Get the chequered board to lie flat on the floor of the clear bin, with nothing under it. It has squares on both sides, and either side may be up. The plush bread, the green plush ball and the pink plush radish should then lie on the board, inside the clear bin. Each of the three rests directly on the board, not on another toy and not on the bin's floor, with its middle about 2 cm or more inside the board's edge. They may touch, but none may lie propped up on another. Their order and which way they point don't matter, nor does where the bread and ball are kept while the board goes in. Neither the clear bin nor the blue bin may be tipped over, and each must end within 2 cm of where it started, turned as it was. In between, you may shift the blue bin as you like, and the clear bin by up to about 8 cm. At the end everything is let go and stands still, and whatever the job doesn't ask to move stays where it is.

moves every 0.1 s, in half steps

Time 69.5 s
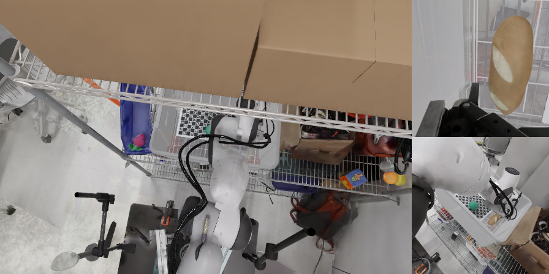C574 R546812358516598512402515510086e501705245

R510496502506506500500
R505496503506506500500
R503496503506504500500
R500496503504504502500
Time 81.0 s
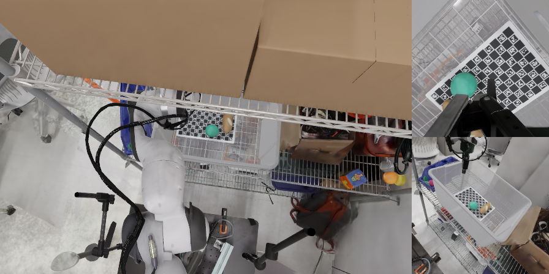C574 R464770356503600497436504577055e469681240

R406458479488530514500
R424464485489522512500
R419468484489524512495
R412472482489528512495
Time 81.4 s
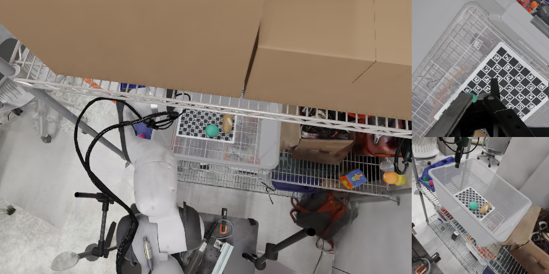C574 R454766353499600493448505585050e466681240

R408474481488530514500
R398482479488532514495
R394490477485534513495
R413494481487528512500
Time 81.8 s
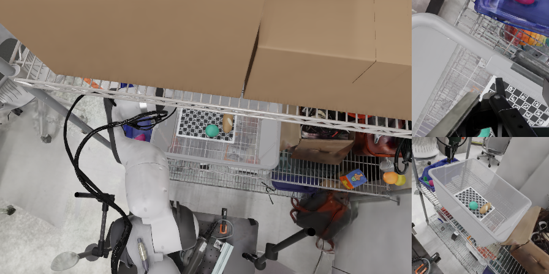C574 R441764350495599489463508592042e463681240

R417510483485528511500
R419524484484532512500
R417544483481536512493
R415558483478538512493
